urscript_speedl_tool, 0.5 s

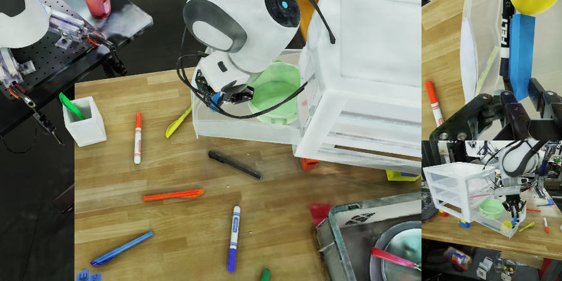R 14 702 487, -28 94 17, 94 31 -16, 20. Camera 777, 1 88 47, 100 -1 0

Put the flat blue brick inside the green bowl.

speedl(in_tool([0.001, 0.000, -0.002, -0.01, 0.01, 0.00]), a=5)
rq_move(255)
